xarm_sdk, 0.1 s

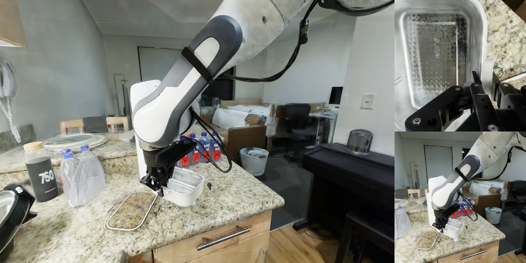R 553 294 87, 7 -8 -99, -52 85 -10, 16. Camera 99 383 401, 87 -42 -24, -44 -90 -2
arm.set_servo_cartesian([552.7, 294.4, 87.2, -174.0, 1.2, -148.2])
arm.set_gripper_position(156)

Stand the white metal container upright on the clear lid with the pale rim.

arm.set_servo_cartesian([551.5, 329.1, 104.2, -174.8, -0.3, -148.7])
arm.set_gripper_position(2)
